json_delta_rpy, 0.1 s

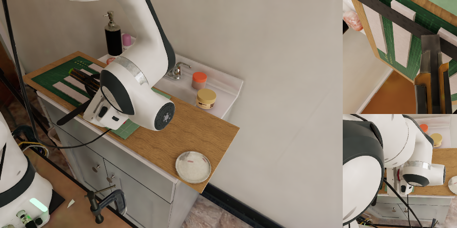R 325 67 102, 23 93 -28, -81 3 -58, 31. Camera -36 -420 533, 63 34 -70, 53 -85 7

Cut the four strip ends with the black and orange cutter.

{"arm": {"position": {"x": -4.0, "y": 0.2, "z": 0.0}, "grip": 0.15}}
